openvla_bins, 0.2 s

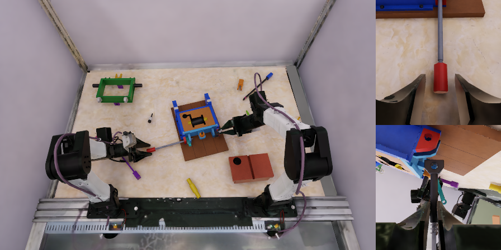R 142 27 951, -62 29 73, 26 95 -16, 10. L -171 107 1001, 95 -14 27, 26 83 -49, 39. Camera 945, -3 -49 -87

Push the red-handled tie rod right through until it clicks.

128 128 128 128 128 128 0 128 128 128 128 128 128 119
